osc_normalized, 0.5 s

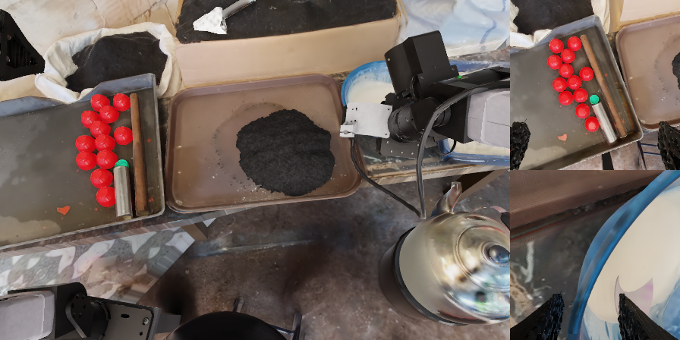R 403 -164 56, 45 -1 -89, 89 -1 45, 41. L 276 361 316, 49 2 -87, 1 -100 -2, 94. Camera 54 2 551, 43 14 -89, 15 -99 -8

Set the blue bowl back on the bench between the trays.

[-0.175, -0.011, 0.514, 0.006, -0.011, -0.002, 0.11, 0.000, 0.000, 0.000, 0.000, 0.000, 0.000, -1.00]
